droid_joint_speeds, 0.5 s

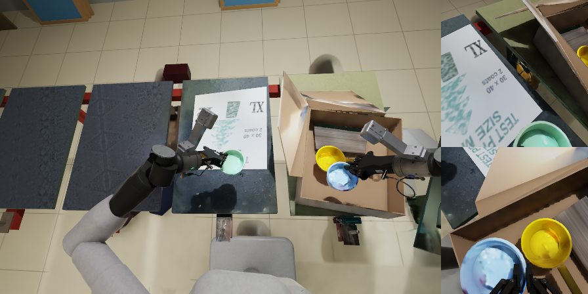R joints 75 87 -68 -101 48 49 67, 395 -298 170, 22 54 -81, 80 -58 -16, 6. L joints -59 53 49 -116 -127 65 45, 437 87 165, 37 -49 -79, -62 -76 19, 6. Camera 158 -4 933, 37 12 -92, 3 -99 -12

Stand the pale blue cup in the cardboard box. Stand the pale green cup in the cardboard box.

[-0.14, 0.19, -0.15, 0.26, 0.08, -0.34, -0.08, 1.00, -0.36, -0.19, 0.37, 0.02, -0.15, -0.17, 0.06, 1.00]
